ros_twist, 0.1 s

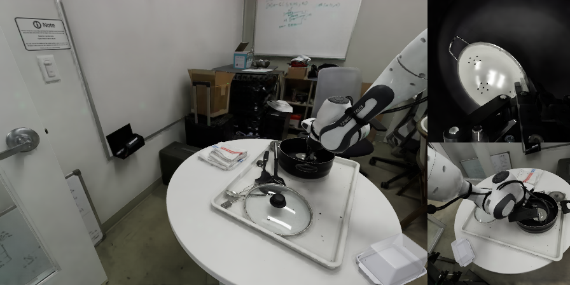R 678 -290 58, 23 -20 -95, -36 89 -28, 6. Camera 411 603 593, 62 -63 -46, -72 -70 -1

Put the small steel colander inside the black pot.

twist: {linear: {x: 0.001, y: 0.000, z: -0.009}, angular: {x: 0.00, y: 0.00, z: 0.00}}
gripper: {position: 0.000}
